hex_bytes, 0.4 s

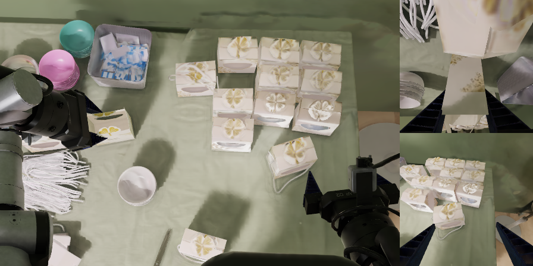R 264 987 209, -11 58 80, 99 1 12, 103. L -216 1095 334, 39 91 11, -19 -4 98, 53. Camera 1172, 0 96 28, 100 0 0

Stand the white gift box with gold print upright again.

80080080080080080000080180A7F67FB801807809
